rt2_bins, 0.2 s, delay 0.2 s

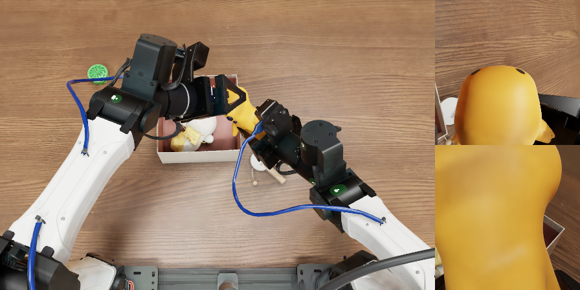R 312 -48 181, 68 62 -40, 71 -70 11, 54. L 329 8 245, 26 -76 -60, -16 -64 75, 84. Camera 29 33 895, 31 -1 -95, -1 -100 1

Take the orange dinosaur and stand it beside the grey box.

0 128 128 128 128 128 128 124 129 126 126 128 128 127 24
